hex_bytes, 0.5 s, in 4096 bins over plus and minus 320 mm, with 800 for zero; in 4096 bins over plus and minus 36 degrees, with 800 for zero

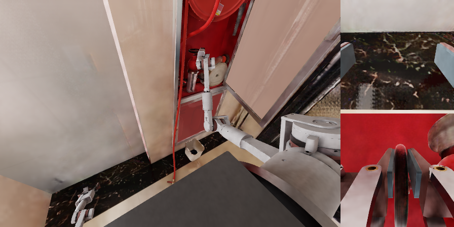R 245 198 944, 27 0 96, 0 100 0, 14. L -634 1037 274, -36 68 64, 88 2 47, 78. Base. Head -29 41. Camera 1452, 0 66 75, 100 0 0

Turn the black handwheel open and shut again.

7C47FA7C6803A807F8E278008008008008008000008008007F5800800
